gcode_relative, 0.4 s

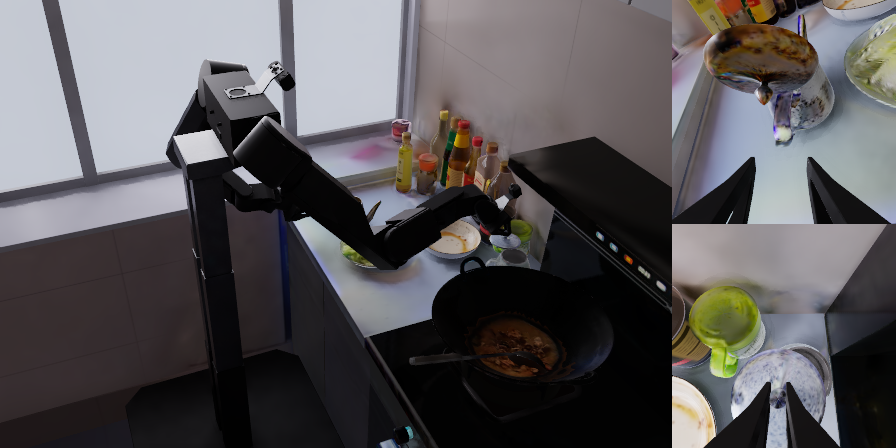R 771 -195 152, 66 -5 -75, -5 -100 2, 11. L 357 208 89, 88 5 -47, -13 -93 -35, 39. Base. Camera -254 -1466 1246, 31 76 -56, 93 -38 0

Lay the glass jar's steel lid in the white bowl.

T1 G91 G1 X-17.4 Y45.4 Z3.0 A0.3 B-0.8 C5.3 S0.0
T2 G91 G1 X0.0 Y0.0 Z0.0 A0.0 B0.0 C0.0 S40.3
